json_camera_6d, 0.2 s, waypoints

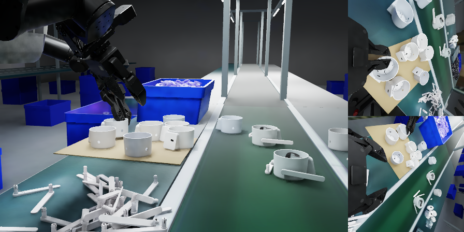R -101 -31 909, 44 71 56, 64 18 -74, 92. L -179 27 1329, 42 85 -34, -71 8 -70, 7. Camera 319, 0 -98 -18
{"right": {"position": [-0.101, -0.031, 0.909], "rotation": [0.628, -0.682, 0.375, 0.644, 0.184, -0.742], "gripper": 0.092}, "left": {"position": [-0.179, 0.027, 1.329], "rotation": [0.563, -0.529, -0.635, -0.714, 0.076, -0.696], "gripper": 0.007}}

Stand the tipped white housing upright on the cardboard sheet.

{"right": {"position": [-0.101, -0.031, 0.909], "rotation": [0.628, -0.682, 0.376, 0.645, 0.185, -0.741], "gripper": 0.092}, "left": {"position": [-0.179, 0.031, 1.329], "rotation": [0.563, -0.532, -0.633, -0.715, 0.071, -0.696], "gripper": 0.000}}
